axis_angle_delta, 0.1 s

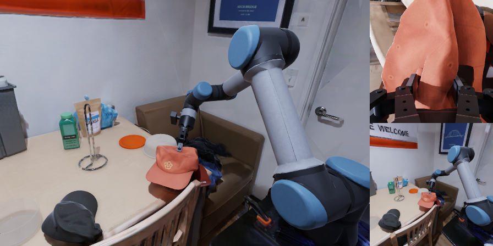R 574 88 152, -44 62 -64, 46 -46 -76, 38. Camera -55 636 666, 67 -61 -42, -65 -76 7

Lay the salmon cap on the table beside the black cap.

position: 0.2 0.0 0.4; rotation: -0.31 -0.95 0.01 0.4; gripper: 0.0
